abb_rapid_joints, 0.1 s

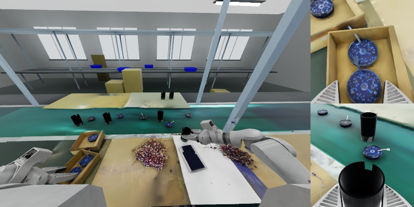R joints -96 -35 20 -134 17 -48 45, 324 -203 64, 60 55 -58, 67 -74 0, 66. L joints 145 31 -69 -143 -35 56 -42, 87 461 55, 47 -14 -87, -32 -95 -2, 71. Base. Camera -121 26 573, 87 0 -50, 0 -100 0
T_ROB_R: MoveAbsJ [-96.1,-35.1,19.9,-133.5,16.8,-48.1,45.0], vmax, fine, tool0;
T_ROB_R: g_MoveTo 66.1;
T_ROB_L: MoveAbsJ [144.8,31.5,-68.6,-143.4,-35.3,56.0,-41.7], vmax, fine, tool0;
T_ROB_L: g_MoveTo 70.5;
Set_base [0.0,0.0,0.0];

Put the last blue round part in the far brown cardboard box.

T_ROB_R: g_MoveTo 25.7;
T_ROB_L: MoveAbsJ [144.8,31.7,-75.6,-145.5,-38.6,60.3,-44.5], vmax, fine, tool0;
T_ROB_L: g_MoveTo 72.7;
